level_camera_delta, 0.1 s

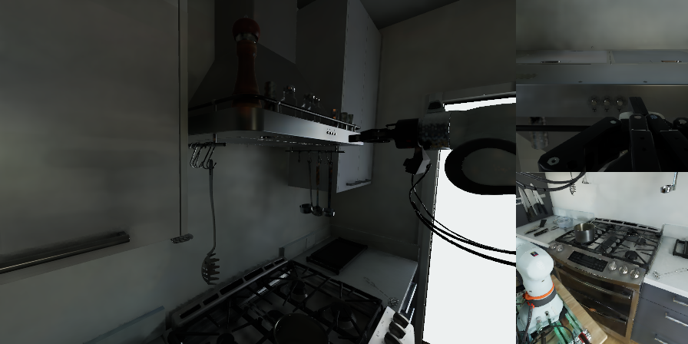R 284 -52 627, -69 5 72, -72 -2 -69, 0. Camera 703, 0 9 100, 100 -2 0

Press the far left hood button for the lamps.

R484474506505497503501
